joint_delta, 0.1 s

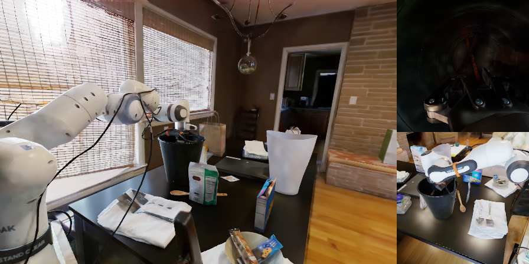R joints 20 56 -1 -53 -3 104 16, 726 236 143, -6 -10 -99, -9 99 -10, 38. Camera 6 -610 534, 69 69 -20, 71 -70 3

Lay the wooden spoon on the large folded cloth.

R487442507493491444392499
